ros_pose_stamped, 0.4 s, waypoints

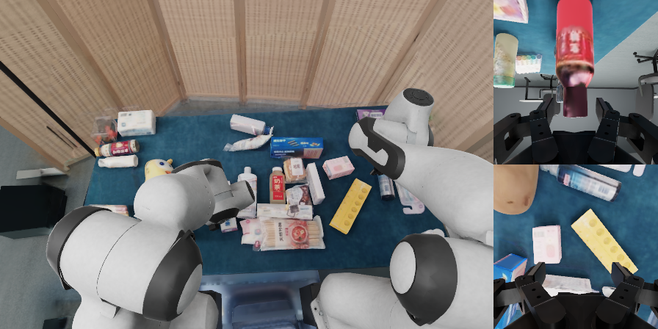R 423 -384 222, 0 0 -100, -98 -20 0, 80. L 255 313 145, -20 88 -42, -98 -22 1, 52. Camera 8 39 1064, 46 -1 -89, -6 -100 -2
right_pose: {position: {x: 0.4227, y: -0.3840, z: 0.2222}, orientation: {x: 0.774, y: -0.633, z: -0.001, w: 0.001}}
right_gripper: {position: 0.0801}
left_pose: {position: {x: 0.2546, y: 0.3127, z: 0.1446}, orientation: {x: -0.656, y: 0.529, z: 0.422, w: 0.334}}
left_gripper: {position: 0.0521}

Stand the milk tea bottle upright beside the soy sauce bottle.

right_pose: {position: {x: 0.4225, y: -0.3839, z: 0.2221}, orientation: {x: 0.774, y: -0.633, z: -0.001, w: 0.001}}
right_gripper: {position: 0.0803}
left_pose: {position: {x: 0.2779, y: 0.2481, z: 0.1716}, orientation: {x: -0.631, y: 0.576, z: 0.414, w: 0.313}}
left_gripper: {position: 0.0520}
